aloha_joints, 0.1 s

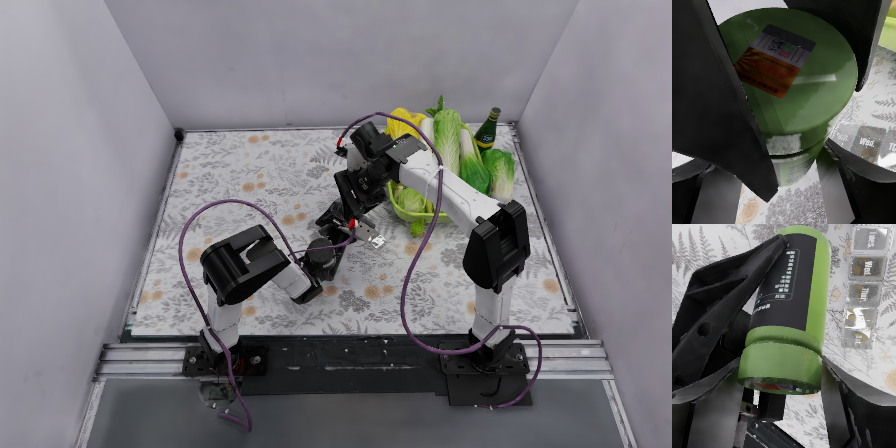R joints 36 110 103 -59 -16 9, 314 -11 168, 17 45 -88, 54 -78 -30, 50. L joints -54 112 35 81 -33 36, 349 20 120, 94 -34 6, -25 -79 -56, 50. Camera -197 11 943, 52 3 -85, 0 -100 -3
[-0.940, 1.957, 0.603, 1.419, -0.578, 0.634, 0.53, 0.633, 1.916, 1.806, -1.023, -0.277, 0.159, 0.54]

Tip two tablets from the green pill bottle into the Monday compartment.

[-0.937, 1.965, 0.602, 1.433, -0.588, 0.636, 0.07, 0.617, 1.880, 1.885, -1.072, -0.255, 0.119, 0.08]
